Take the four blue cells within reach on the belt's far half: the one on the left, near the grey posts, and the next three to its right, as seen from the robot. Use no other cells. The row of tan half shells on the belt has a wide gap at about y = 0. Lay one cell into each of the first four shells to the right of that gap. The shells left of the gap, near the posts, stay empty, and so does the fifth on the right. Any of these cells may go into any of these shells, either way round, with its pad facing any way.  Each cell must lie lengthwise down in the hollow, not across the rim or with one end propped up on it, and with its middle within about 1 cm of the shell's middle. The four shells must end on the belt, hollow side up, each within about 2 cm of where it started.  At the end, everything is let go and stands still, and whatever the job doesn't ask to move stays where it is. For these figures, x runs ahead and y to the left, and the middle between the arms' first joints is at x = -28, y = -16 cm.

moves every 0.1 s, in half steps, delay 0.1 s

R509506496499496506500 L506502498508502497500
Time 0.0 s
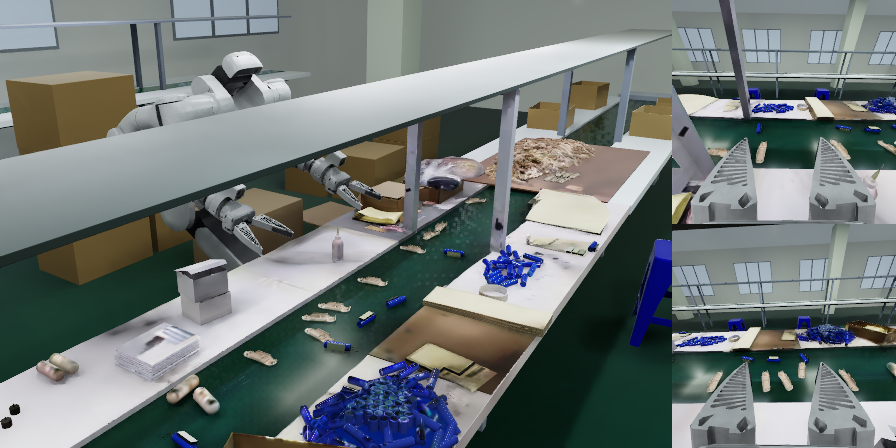C520 R457657644579534448444503417119e333610750 L526661749577537447444496417119e393608842

R520510494501490512500 L513506498516506494500
R533512488499484517500 L527508497528510488500
R542512487499480520500 L538510496539516483500
R549512487497478521460 L547510491547520481460
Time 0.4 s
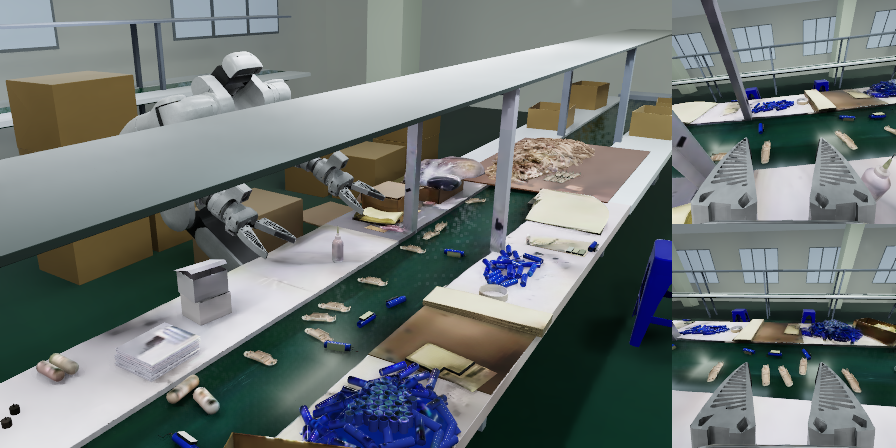C520 R460661642579542455451498413119e335621741 L529664748575541449440512421119e400613845

R552510484494476521460 L550510488550524478460
R553508482494476521460 L549510484550526478460
R551508483493476522478 L548512482552528480481
R549508479492476520488e563558331 L548510482550530481491
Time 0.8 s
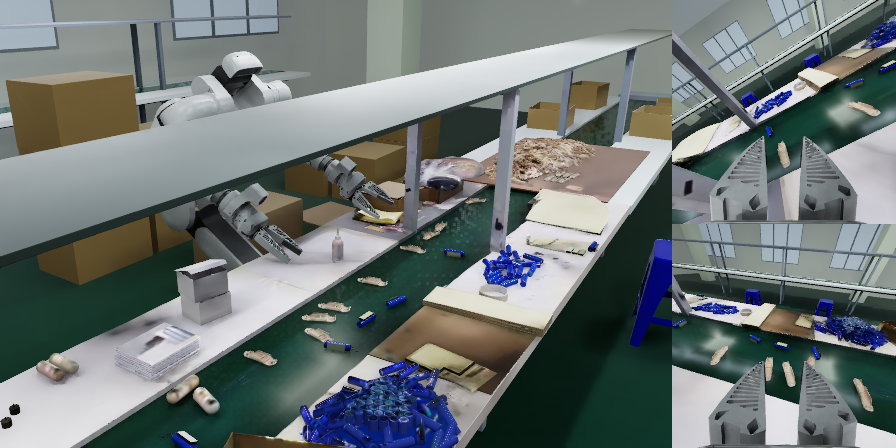C520 R469666640577555467467490406060e344643714 L539669748574549454433546442059e425623853

R547510476492476520500 L549510484551530483500
R552516473489474524500 L550516486553530482500
R556518472487470528500 L554512488553532482500
R550516459484472530500e540400264 L554512491553534482500
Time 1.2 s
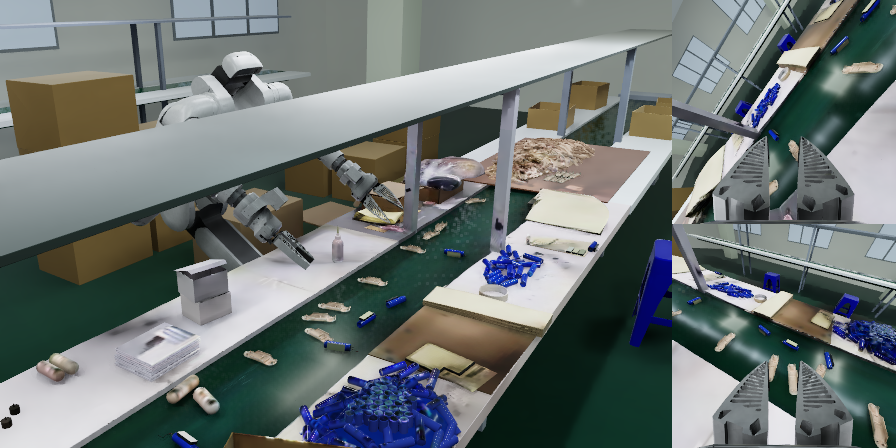C520 R479670639574565480487484402053e354647680 L547673745570557458431569478055e460621856

R549520458483470533500e559386285 L555510492553534482500e640422472
R547514452484472530500e564384322 L555514492552534484500e620418463
R542494441482480519500 L560510493549534484500
R538494463487484513500 L559506492549536484500
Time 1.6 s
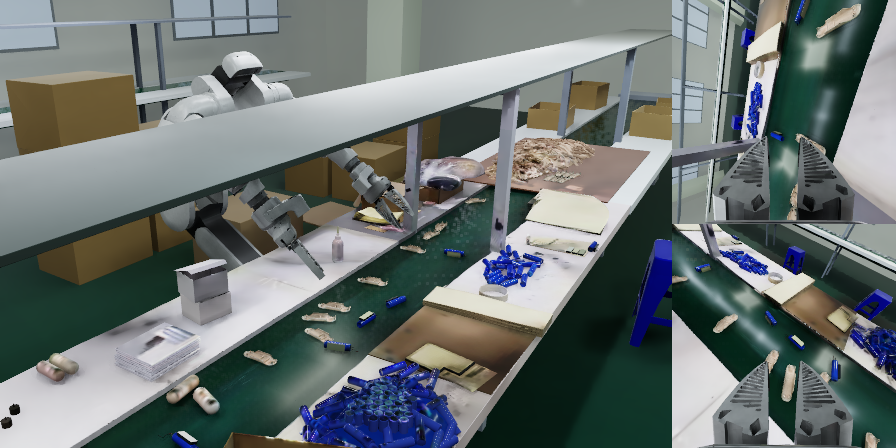C520 R487677635562577488510477403053e363631646 L556678744567565463438576520055e487606851

R535494474491484511500 L557508491550536486500
R535490474491486511500e544434444 L563500489548538485500e545452467
R536488471489488509500e545442453 L577482485544538483500e522482483
R540478463490488507500 L557510491545538489500
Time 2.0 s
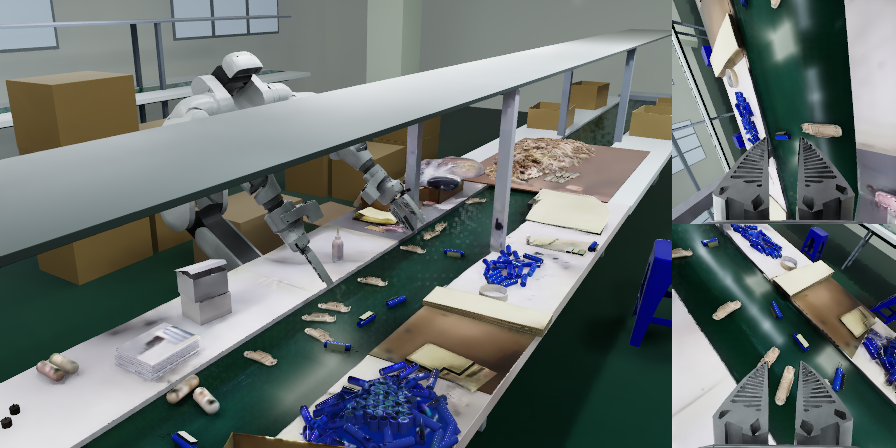C520 R491681633553584492525475406053e372620635 L565682743563571470455565561055e501592843

R542484472491484508500 L557506488545540489500
R541490475492484510500 L562500488544540490500
R542490477491484511500 L560502489543540493500e515532483
R545492477490482514500 L557504488542540494500e519538478
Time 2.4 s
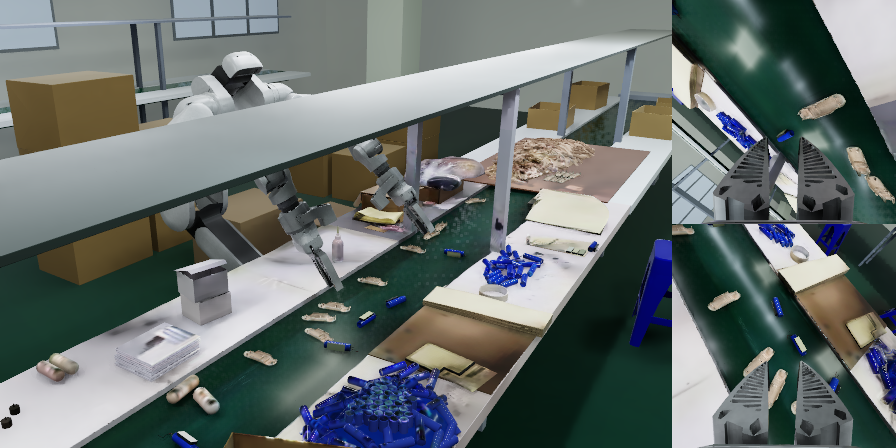C520 R497683630546589494538474411053e383614629 L575687742560577477480542589055e505594839

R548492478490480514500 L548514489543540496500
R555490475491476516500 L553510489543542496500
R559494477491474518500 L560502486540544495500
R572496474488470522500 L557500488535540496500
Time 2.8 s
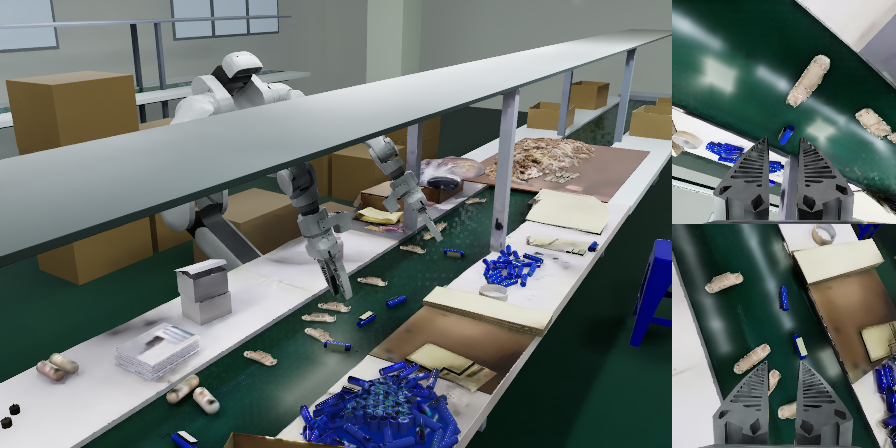C520 R502688627532595496556478420053e398608627 L584692742555582484510512599055e510599833

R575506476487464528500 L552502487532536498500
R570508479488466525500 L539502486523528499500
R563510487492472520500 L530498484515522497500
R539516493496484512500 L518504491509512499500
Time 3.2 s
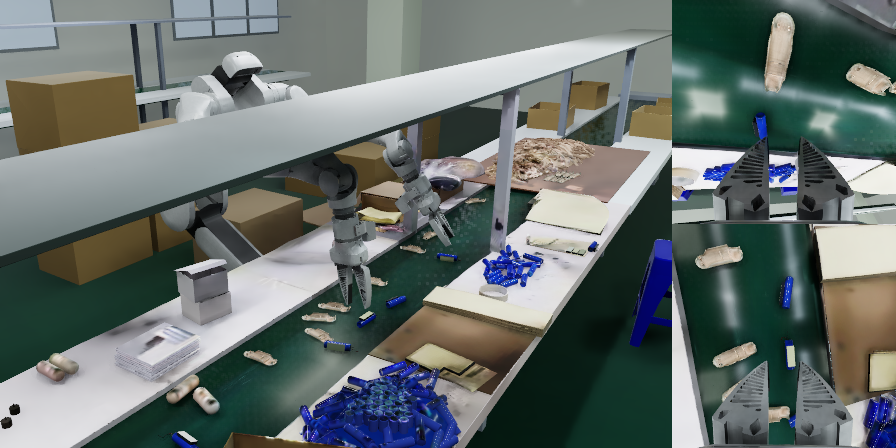C520 R512692623515599494574485434053e418601628 L592694741553584490531492595055e516601825

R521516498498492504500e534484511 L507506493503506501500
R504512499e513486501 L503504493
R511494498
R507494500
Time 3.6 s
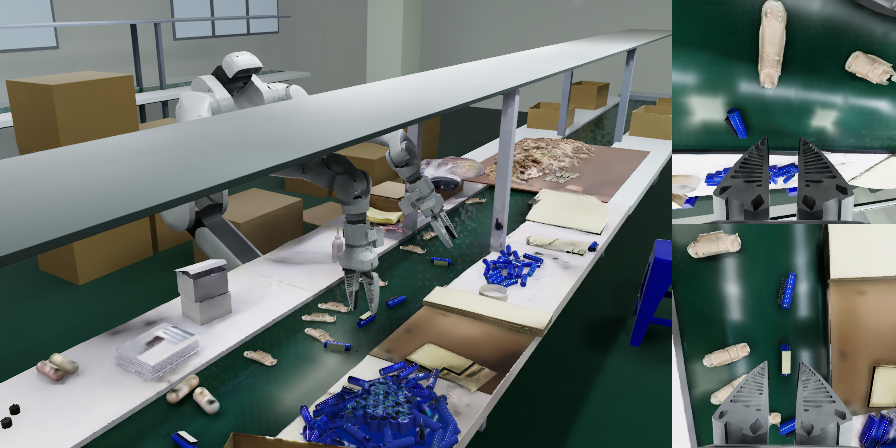C520 R516696622509599493579488440053e426599631 L594695740553584490536488592055e517601822

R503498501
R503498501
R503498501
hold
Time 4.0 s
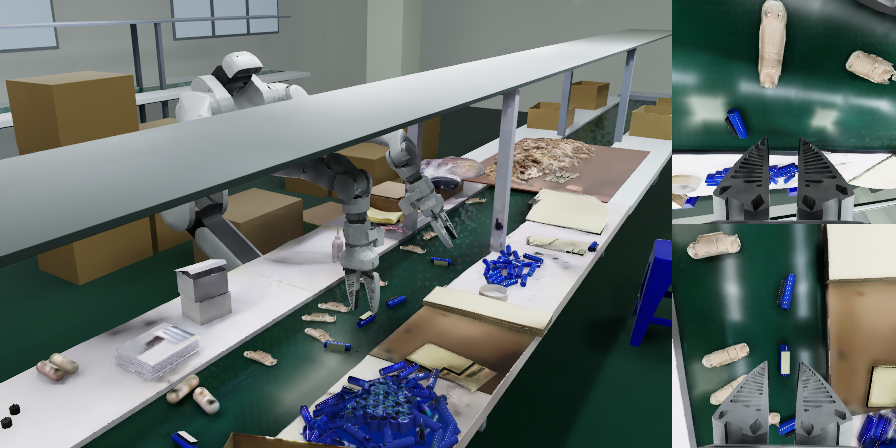C520 R516696622510599493579488440053e427599631 L594695740553584490537488592055e518601822

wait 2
L491498487496498505500
L481498472492498510500
L461498445486496519500
L447498427481494525500
L454498435481494522500
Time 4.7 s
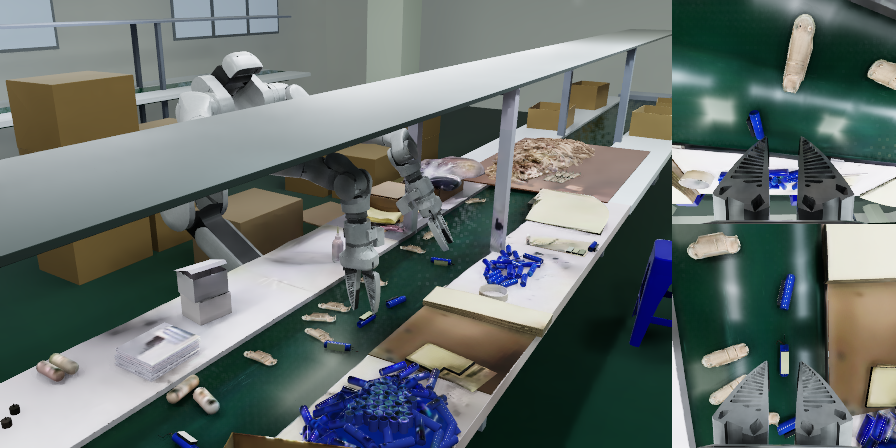C520 R516695622510599493579488440053e427599631 L589696734546588485536497593055e518602820

L466500448486494519500
L482502469491496511500e508492487
L493504486496496505500e508486494
L501498494
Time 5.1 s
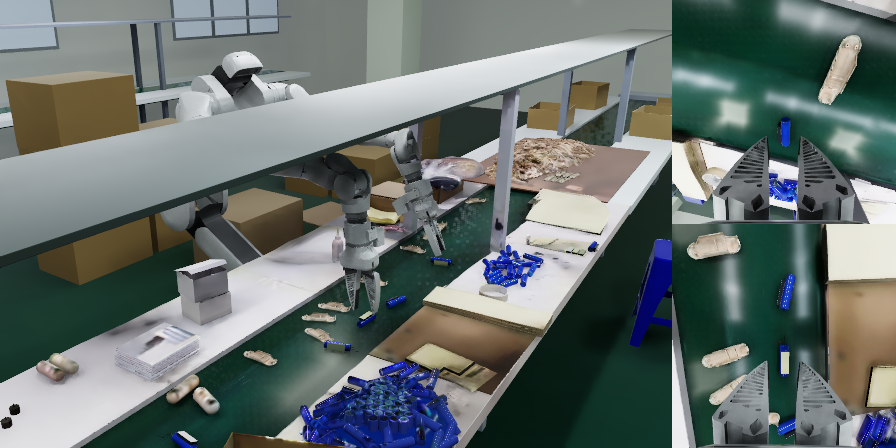C520 R516695622510599493579488440053e427599631 L581697723534591477534511594055e520603816

L501494494
hold
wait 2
R507516500500502500500 L497514499497500502500
R512532499 L497530502496500505500
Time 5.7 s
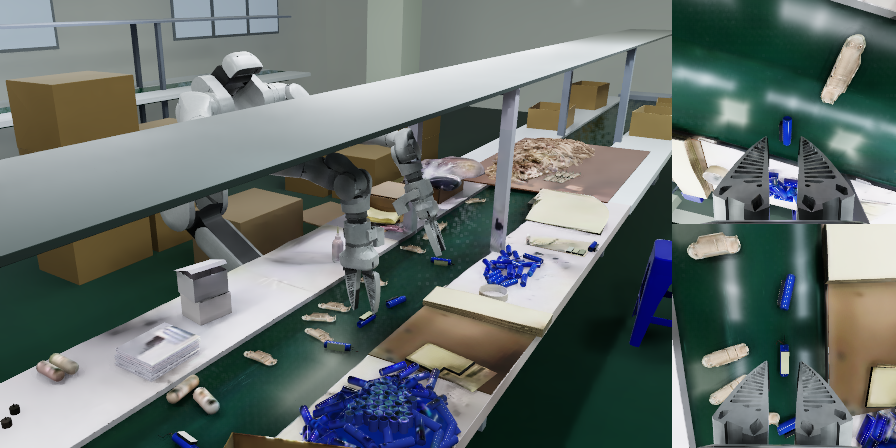C520 R516695622510599493579488440053e427599631 L581696722534591477533511594055e520602816

R505538504 L499538510
R499536506 L500534507
R499522506501502502482 L497522502502500499483
R501508504501502502482 L498510501502500499483
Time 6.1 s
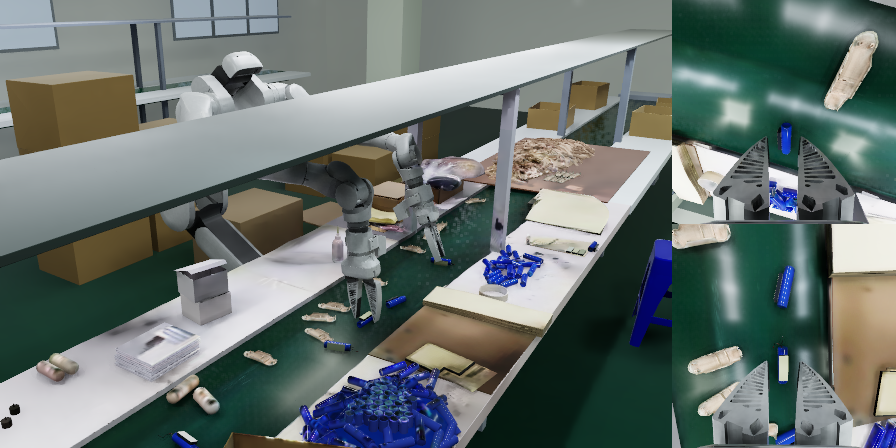C520 R518702621510599493579488440048e428602633 L581702722532591475532514594049e520603816

R502502503502500499493 L500504500500500500494
hold
hold
hold
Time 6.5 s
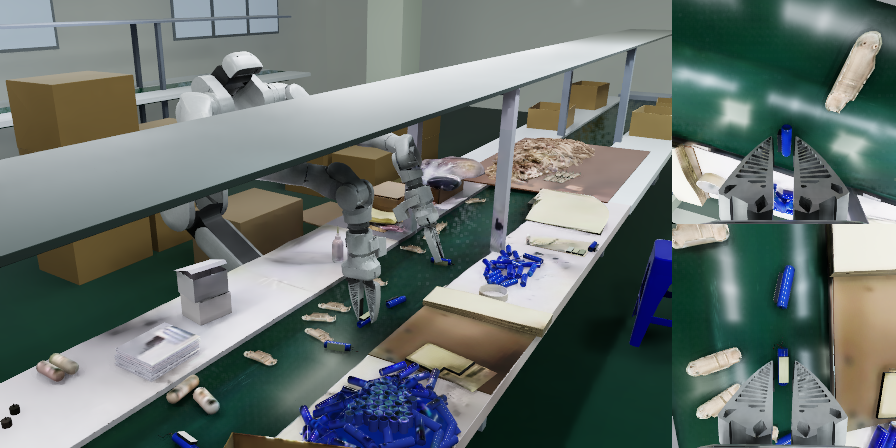C520 R518702621510599493579488439035e428602633 L580703722532591475532514594036e520603816

R498502501 L501504502
R498504501 L501504502
hold
R500500500e503488498
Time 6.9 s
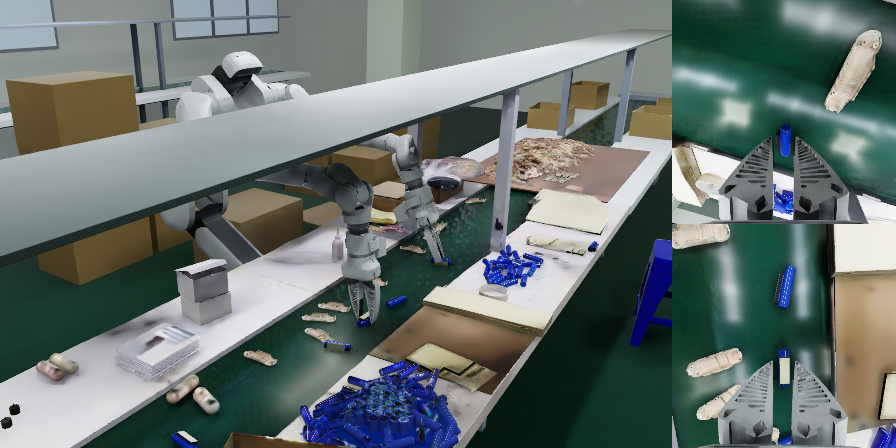C520 R518703622510599493579488439035e428603633 L581703722533591475532514594036e520603816

R502498499500500500475e503486498 L500500500500500500474
R503496493497500499475 L500500500500500500474
R499500498498500501489 L498500501500500500488
R497502499498500501494 L500500500500500500488
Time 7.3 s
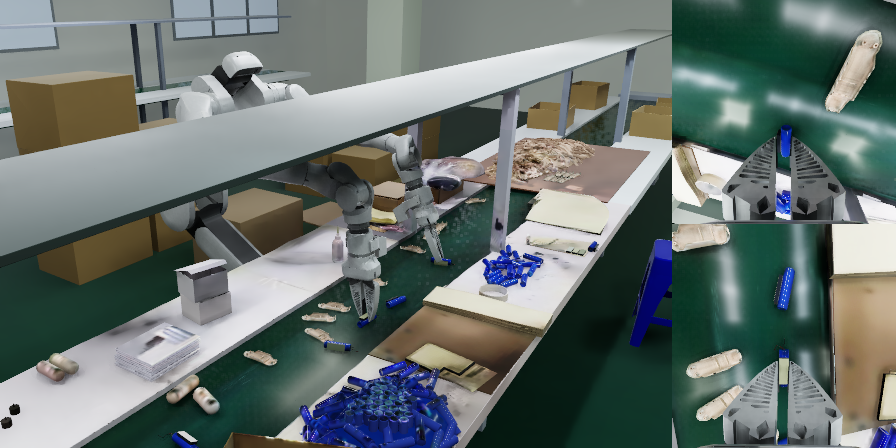C520 R518702622510599494579488439017e428601633 L581703722533591475532514594024e520604816

R496502498498500501494 L500502500500500500488
R495502496500502500494
R495486496500502500504 L496480498
R496472498 L491460494
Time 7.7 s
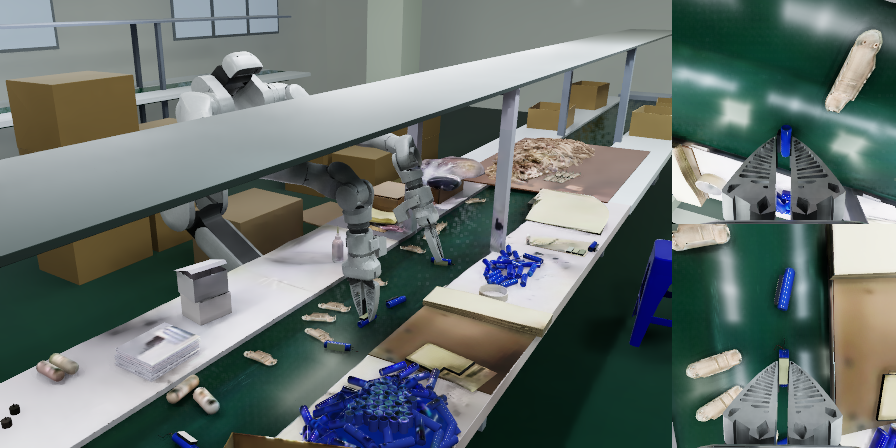C520 R518702622511599493579487440016e427601632 L580703722532591475532514594024e520603816

R487456492507496486500 L459452465e507484496
R474450483513490472500 L433450436497498499490e509494484
R460458469513480465500 L416458414494498499490
R448476465510472464500 L404474407496500501490
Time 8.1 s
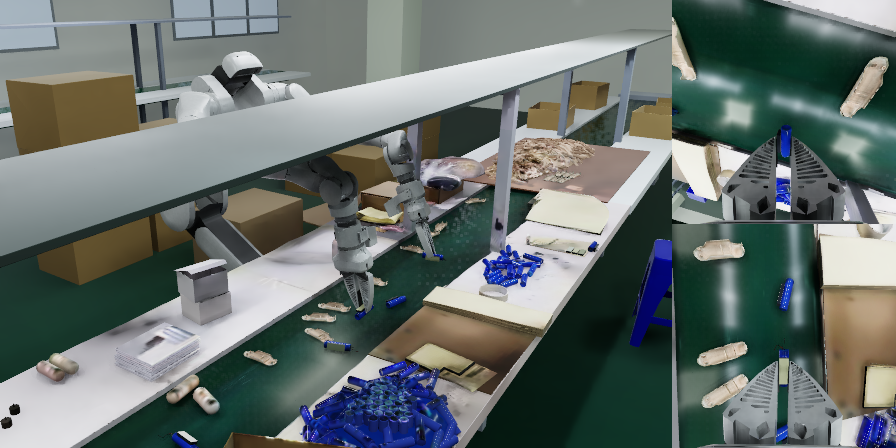C520 R515694620523597499580480444016e414598627 L571695713533591475532515594024e521603814

R439488463503462472500 L392488404495500503490
R443490461494454480500 L392492404495500503490e515508440
R447496468487448492500 L395494407494500502490e527472429
R449502471483446499500 L414472404492498498490
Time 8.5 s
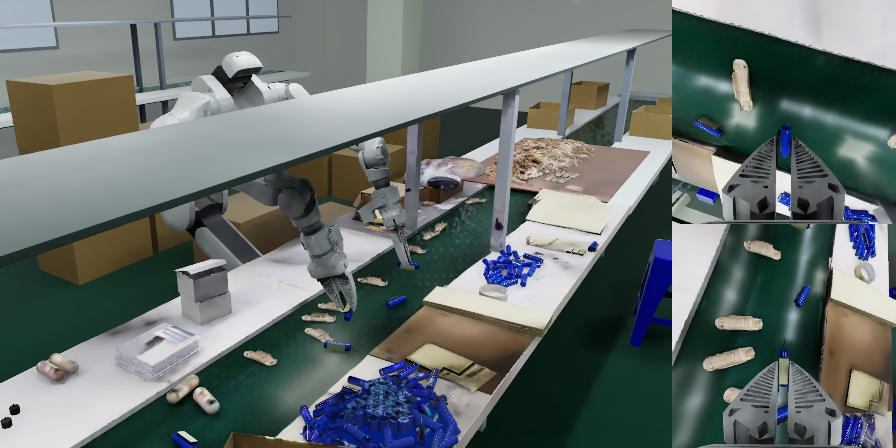C520 R505691613538592508589466469016e390597623 L548696695530591473532517593024e523607802

R456500477480444506500 L417466397492498498490
R461500478478444510500 L411474399493498500490e519452388
R469500482478444514500 L412472397493498500490
R469500487481442518500 L410472394492498498490
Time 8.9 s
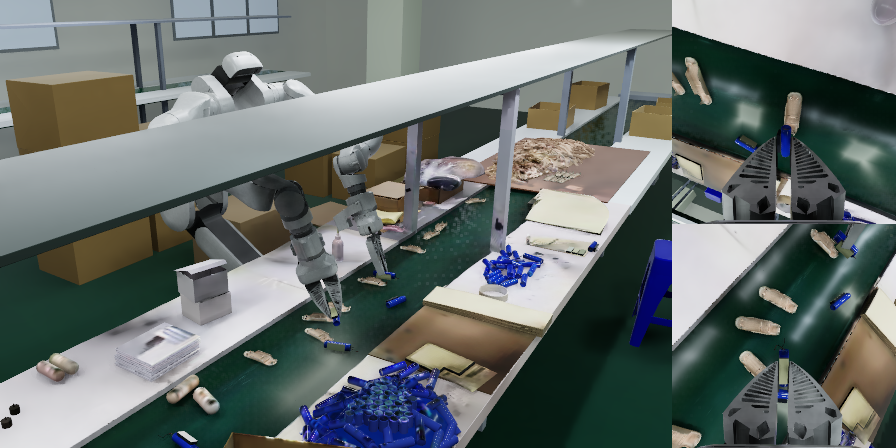C520 R495692607530595508595469511016e391596623 L529695677530590469531521593023e526600783

R474500486483442521500e568504500 L401486402493498500490
R474502486482442524500e578504505 L402488404
R479510494487446523500 L402496407497500502490e454482381
R482512495489450524500 L402498407496500501490
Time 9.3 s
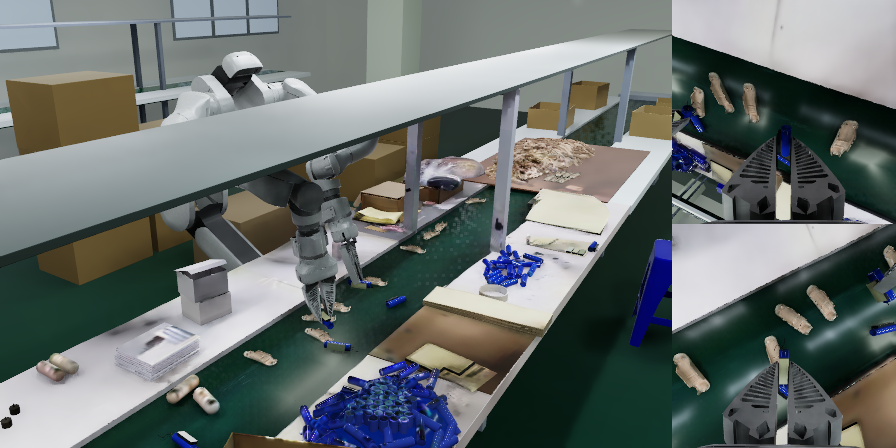C520 R489693604512599504585488551016e403596623 L509694657530589465530526592023e522597760

R489516495493462519500 L419506426
R496520501496474512500 L436516447497500502490
R498520504499488506500 L466522475e472482458
R497518507 L486522490e484470470
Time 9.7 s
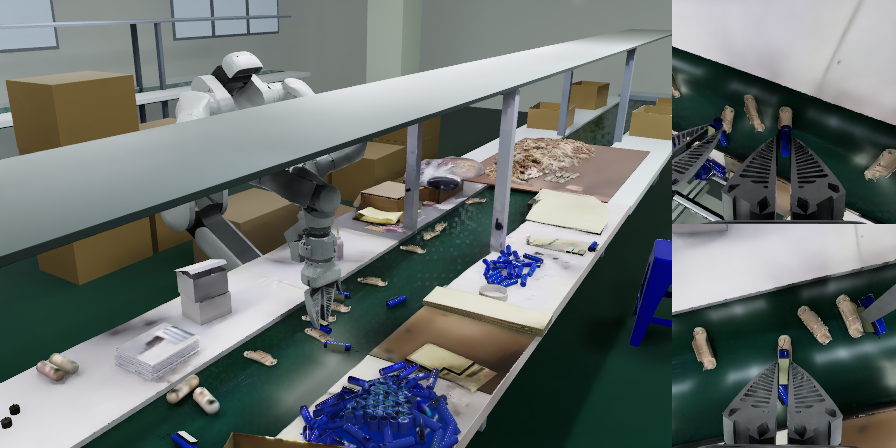C520 R487696602500600500572500569016e416597626 L494696644529589464530528591023e513597745

R497512502 L506498491
R497506502 L504494495
R498502504
R498502504
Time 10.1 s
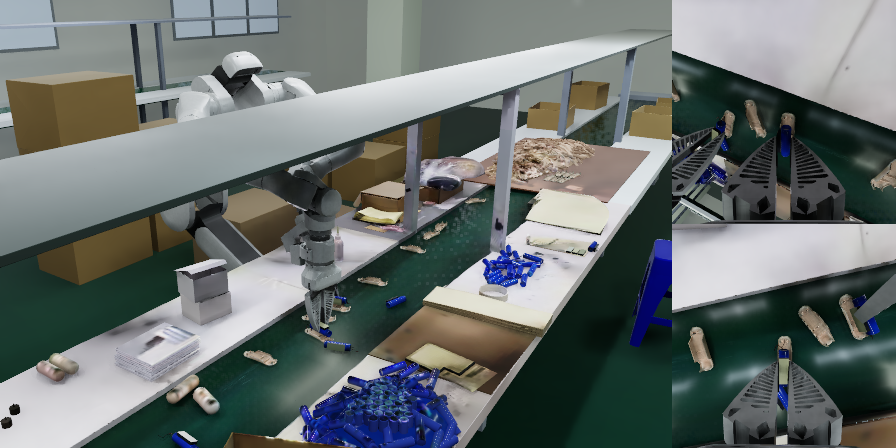C520 R487698602500600500572500570016e417598627 L493698643529588463530528591023e511594741

R498502504
R498502504
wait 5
R498512501500498500500 L500510500
R499524506501496502500 L500518500
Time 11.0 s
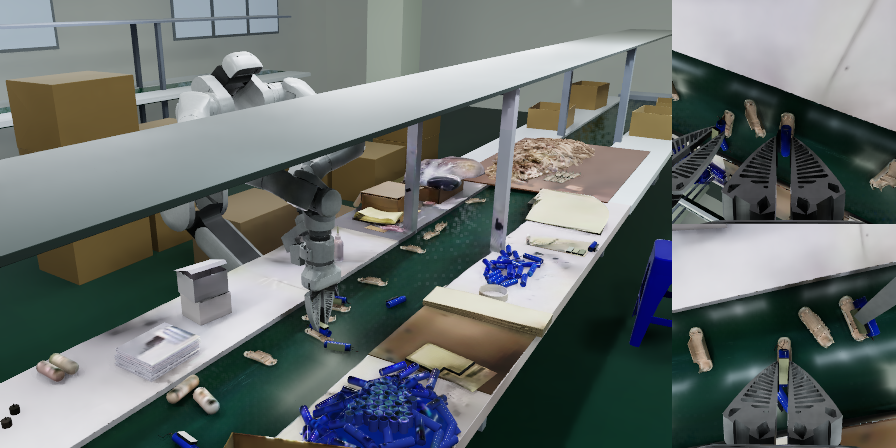C520 R486699603500600500571500570016e417598627 L494698643529588463530528591023e511594741

R499516506 L499514498e496488491
R502504503 L497506499e497484492
L504492495
hold
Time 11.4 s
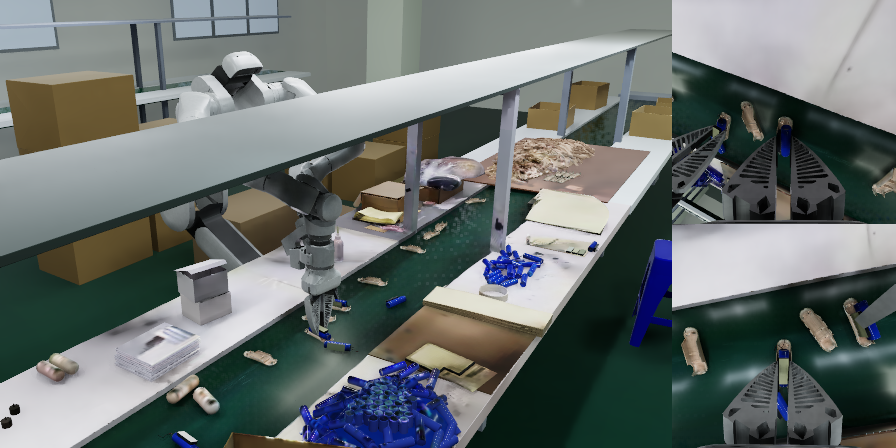C520 R486701603499600501570500572016e419599628 L494700643529588463529528591023e510593740

R501498497
L498498501
R502498499500502500514 L498498501501500502514e497482492
R502498499500502500512 L498498501501500502512e497482492
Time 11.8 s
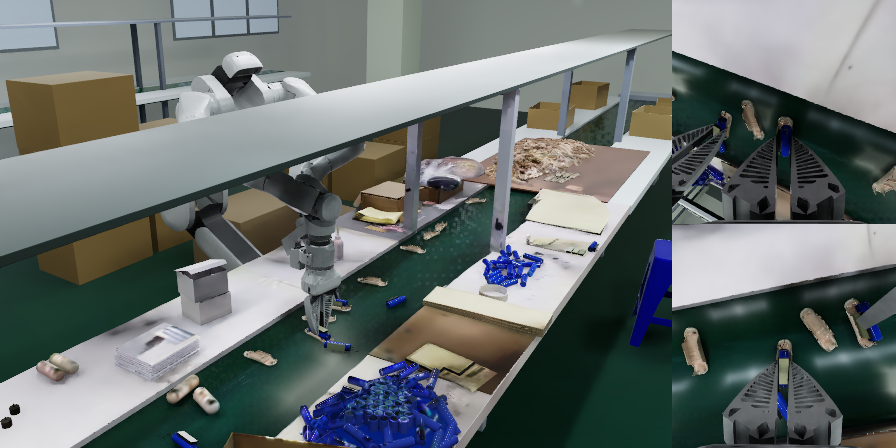C520 R486701603499600501570500571018e419599628 L494700643529589464529528591024e510593740

R502498499499500498508 L501492494499500498509
hold
hold
R502498496
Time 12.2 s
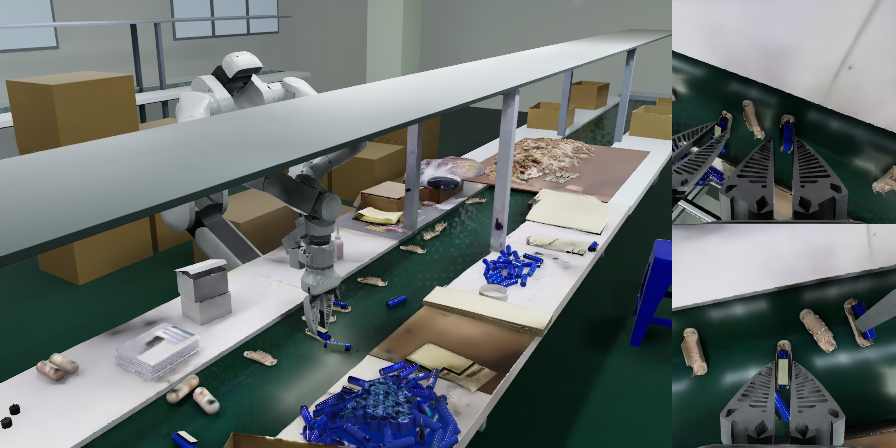C520 R486701604499600501570500572026e418599627 L494699643529588463529528591033e510591739

R502478499 L501482502
R502458499 L501462502
R506460498499498496500 L515468504496494508500
R506472494498496494500 L529482507489490517500e534474537
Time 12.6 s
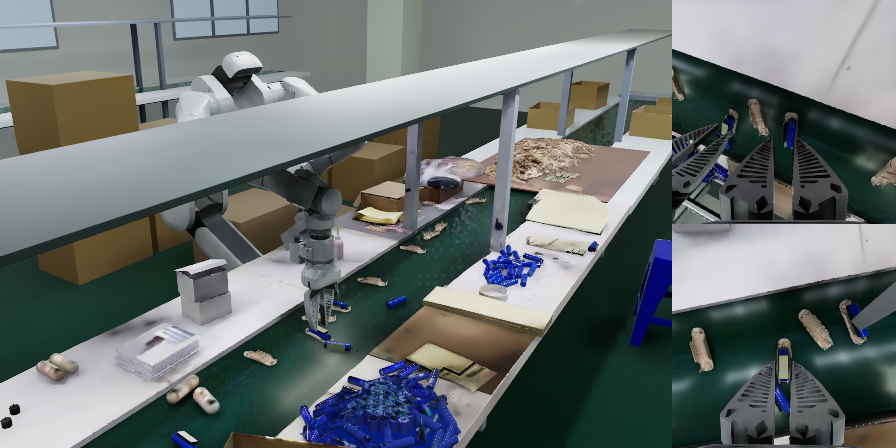C520 R486698603499600500570501571026e417597627 L493696642529588463530529591033e511589739

R511480483492486484500 L555494511481476532500e558494576
R523484473487476473500e429484480 L586490510475466541500
R522492468487470473520e432490485 L601504522482456546518
R522492464484466477520 L599518530492454546518
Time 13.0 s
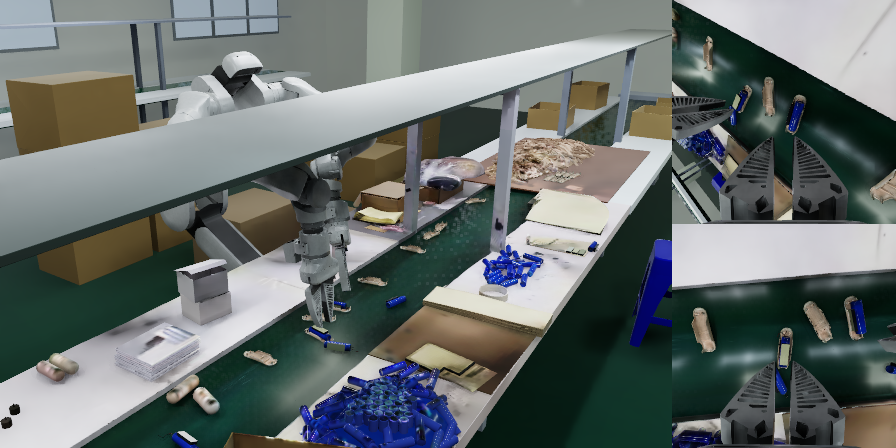C520 R489694600510599495562497578026e409595624 L502691641516587454509545589033e521588753

R525496469488466482512 L600516524504450538510
R520504472491466489500 L599516525514448532500
R516504477495470496500 L589514522523448520500
R516504484500474500500 L583514519531450513500
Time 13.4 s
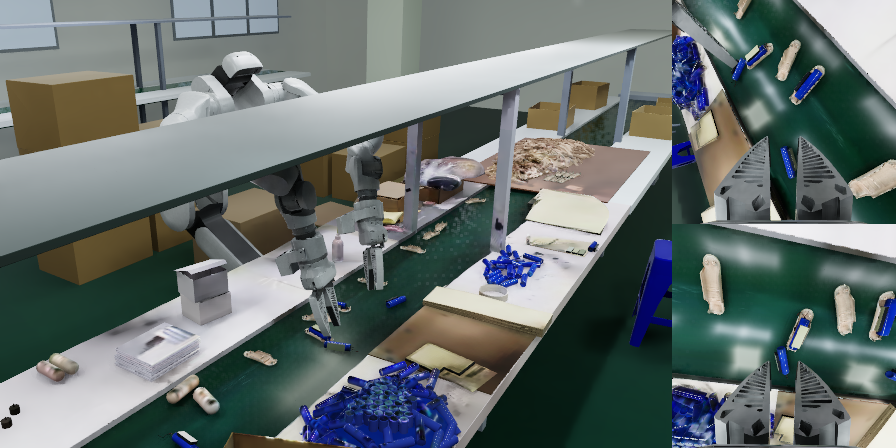C520 R494693591526596489541500591046e402595623 L522692645507590457465542584050e525592763

R514506488499480503500 L560504508528460506500
R507510493499486503500 L544500502524468501500
R503512498501492502500 L520510501516482499500
R502512499 L503512498507492500500
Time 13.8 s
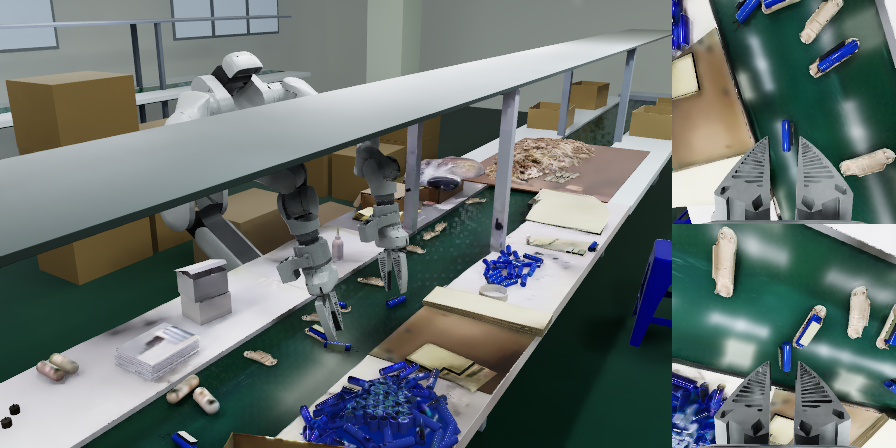C520 R497695588526596493527500596046e407594623 L538695648513597480438524575050e516587745

R501508502 L498510504e489486483
R499506503 L496506505e496486493
R498506504e502492499 L506492494
R497504502e501492497 L504494495
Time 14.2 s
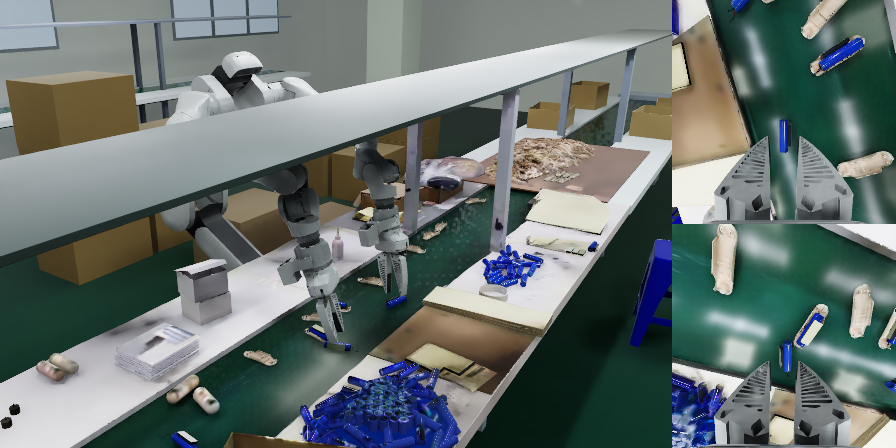C520 R497696587526596493526500596046e407594623 L537697649513598483436521574050e513585741

R507492503 L502496496
R505496504 L502498496
R502500503
hold
